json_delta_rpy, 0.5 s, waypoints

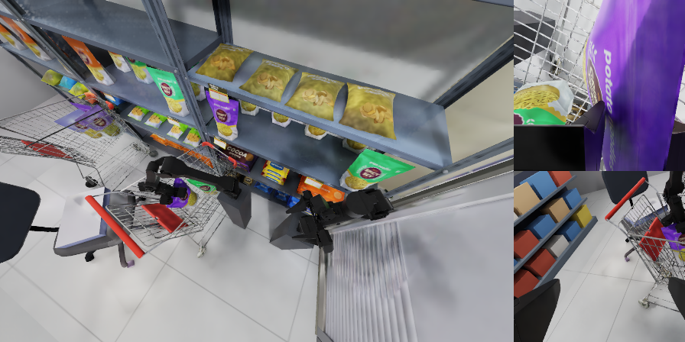R -87 -96 312, -58 74 -34, 80 46 -38, 85. L -134 571 -154, 16 -2 -99, -32 95 -7, 16. Camera -213 -17 815, 43 19 -89, 45 -89 3

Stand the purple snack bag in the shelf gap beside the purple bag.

{"right": {"position": {"x": -0.2, "y": 0.2, "z": -0.1}, "rotation": {"roll": -0.1, "pitch": 0.0, "yaw": 0.0}}, "left": {"position": {"x": -4.2, "y": 12.3, "z": 202.8}, "rotation": {"roll": 0.7, "pitch": 0.4, "yaw": -0.1}, "grip": 0.10}}
